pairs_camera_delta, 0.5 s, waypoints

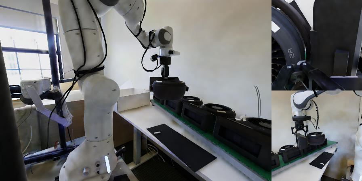R 200 -62 768, -1 99 16, 7 -16 98, 78. Camera 381, 1 -98 -20

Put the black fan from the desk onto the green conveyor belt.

position x=+65 y=+25 z=-156 rotation rx=+1.9 ry=-32.6 rz=-7.4 grip=-13
